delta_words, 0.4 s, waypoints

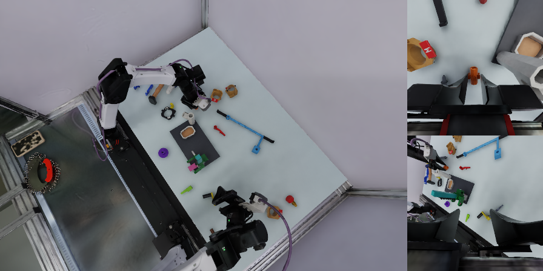R 92 762 -22, 13 58 80, 76 46 -46, 79. L -52 924 409, 35 88 -30, -63 -1 -78, 31. Camera 955, 0 97 26, 100 0 0

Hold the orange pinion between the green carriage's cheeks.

R right 0 open 1 L left 31 up 130 near 37 tipaway 17 cw 7 tipright 7 close 13
